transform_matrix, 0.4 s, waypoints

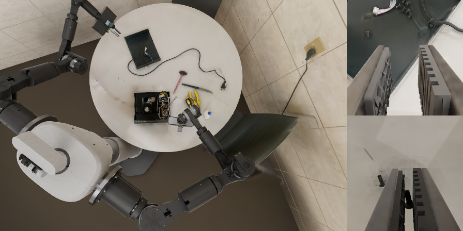R 404 -266 49, -1 0 -100, -50 87 1, 5. L 629 368 139, 5 -71 -71, -100 -7 -1, 15. Camera 298 -293 1338, 10 7 -99, 58 -81 0
right matrix: -0.867 -0.499 -0.007 0.404 -0.499 0.867 0.004 -0.266 0.004 0.007 -1.000 0.049; gripper: 0.005
left matrix: 0.044 -0.998 0.054 0.629 -0.706 -0.069 -0.705 0.368 0.707 -0.008 -0.707 0.139; gripper: 0.015

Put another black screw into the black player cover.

right matrix: -0.972 -0.180 0.149 0.486 -0.158 0.976 0.149 -0.175 -0.172 0.121 -0.978 0.059; gripper: 0.000
